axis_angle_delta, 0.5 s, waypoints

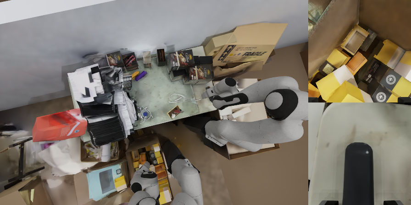R 204 -407 28, -8 14 -99, 50 86 8, 43. L 213 450 -22, -1 0 -100, 5 -100 0, 74. Camera 448 41 1137, 6 -7 -100, -74 -68 1

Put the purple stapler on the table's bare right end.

right position: 0.2 -0.4 2.8; rotation: 0.57 -0.27 -0.78 0.8; gripper: 4.3
left rotation: -0.12 -0.30 -0.95 0.1; gripper: 7.4
